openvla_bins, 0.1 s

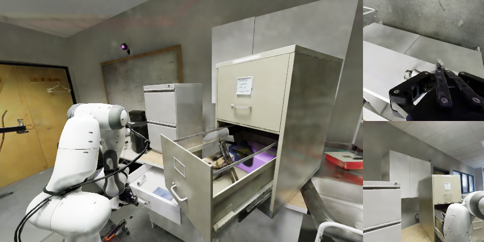R -296 557 881, 52 76 39, -82 30 49, 0. Camera 638, -5 -97 -24

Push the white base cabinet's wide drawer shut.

131 127 132 128 128 128 0
